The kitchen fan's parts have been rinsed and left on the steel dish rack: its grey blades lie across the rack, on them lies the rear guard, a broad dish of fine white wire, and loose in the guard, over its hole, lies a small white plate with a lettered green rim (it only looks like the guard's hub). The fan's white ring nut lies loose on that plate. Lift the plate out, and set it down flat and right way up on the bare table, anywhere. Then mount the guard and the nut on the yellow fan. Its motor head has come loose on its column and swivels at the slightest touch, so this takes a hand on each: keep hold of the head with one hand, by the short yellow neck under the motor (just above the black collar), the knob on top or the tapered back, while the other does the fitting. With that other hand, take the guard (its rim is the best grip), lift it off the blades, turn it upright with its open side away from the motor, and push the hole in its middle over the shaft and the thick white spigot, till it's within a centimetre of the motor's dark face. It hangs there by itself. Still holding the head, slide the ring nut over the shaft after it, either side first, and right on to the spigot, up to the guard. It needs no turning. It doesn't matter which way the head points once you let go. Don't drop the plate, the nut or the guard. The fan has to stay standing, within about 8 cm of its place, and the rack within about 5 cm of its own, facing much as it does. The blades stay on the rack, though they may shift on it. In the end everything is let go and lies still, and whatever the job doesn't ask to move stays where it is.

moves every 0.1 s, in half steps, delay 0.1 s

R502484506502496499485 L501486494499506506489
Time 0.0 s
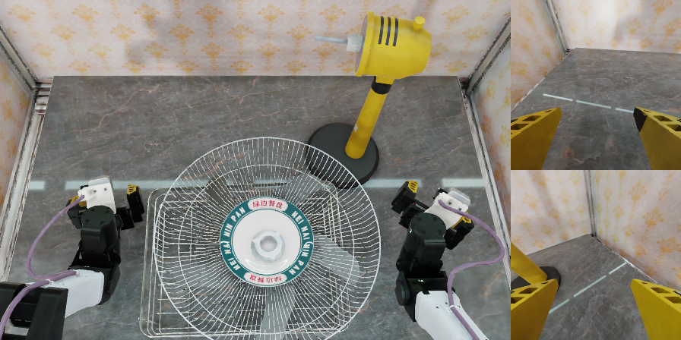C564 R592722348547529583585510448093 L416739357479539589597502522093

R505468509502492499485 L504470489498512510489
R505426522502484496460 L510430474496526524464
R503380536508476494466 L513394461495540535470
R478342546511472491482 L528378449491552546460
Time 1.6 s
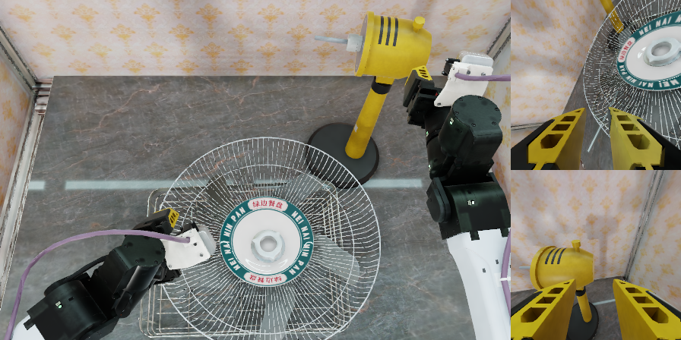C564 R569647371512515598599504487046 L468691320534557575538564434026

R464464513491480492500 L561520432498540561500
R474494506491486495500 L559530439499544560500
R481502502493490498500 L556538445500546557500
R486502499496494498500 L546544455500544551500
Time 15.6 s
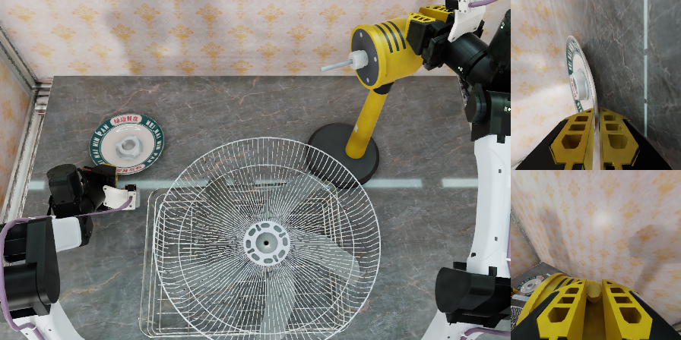C564 R563644395452516586588500548017 L415753377522555581486584447003

R500506500 L499502498500498500514
R501506502 L499502498500498500513
R501506502 L499502498498498501510
R500506500 L498506494
R500506500 L496502483
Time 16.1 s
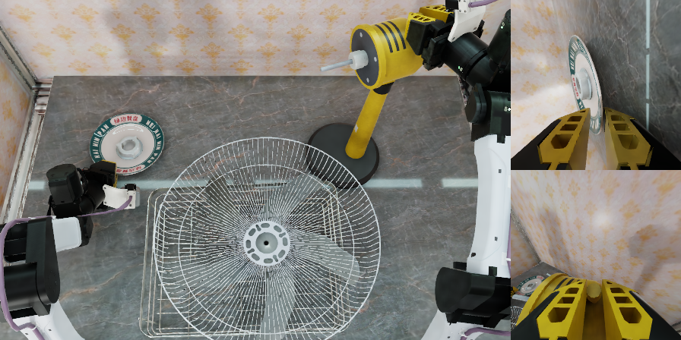C564 R563644395452516586588500548017 L415752377522553582486585449015

R500506500 L493496469
R500506500 L490478459
R500506500 L486452457
R500506500 L491418454
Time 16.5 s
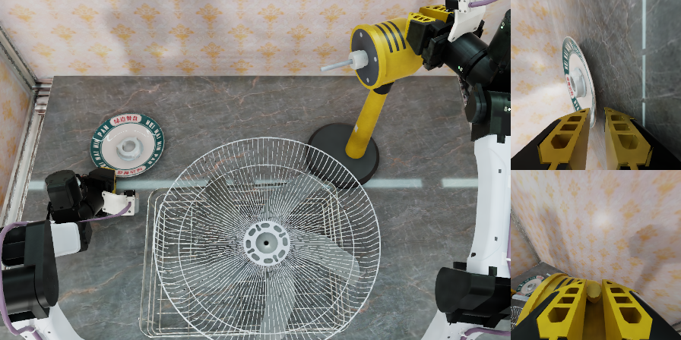C564 R563644395452516586588500548017 L414752373521555581487584447015

R501506502 L497406446496502498500
R501506502 L523396430486502496500
R500506500 L544396415475502492500
R500506500 L566400400464502491500
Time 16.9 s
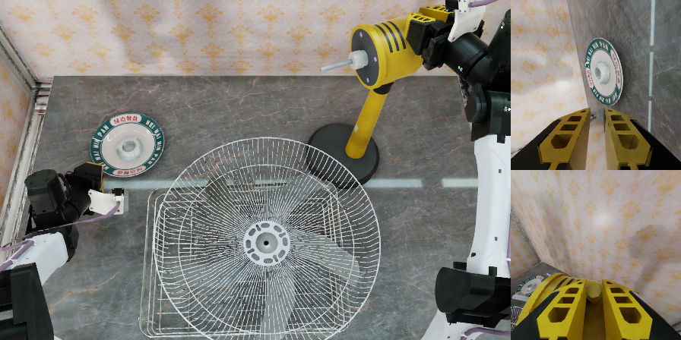C564 R563644395452516586588500548017 L413734367520551584486586451015

R500506500 L581400396457500488500
R501506502 L581400393454496491500
R501506502 L575410383451492491500
R500506500 L572432370448490496500
